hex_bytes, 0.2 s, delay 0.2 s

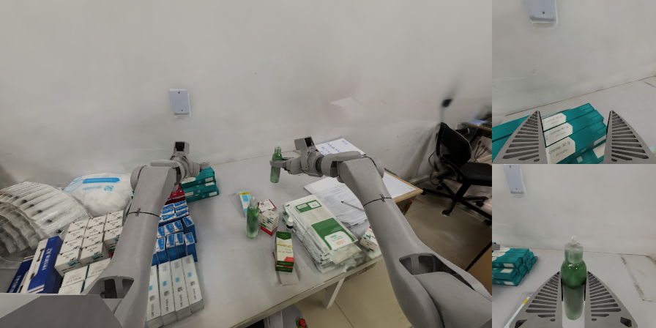R 145 424 746, -46 42 78, 86 0 51, 43. L -217 447 749, -1 43 90, 100 0 1, 119. Base. Camera 613, 1 51 86, 100 -2 0

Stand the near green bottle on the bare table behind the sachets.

80081A9D479E813836AD980080080080080080002C800800800
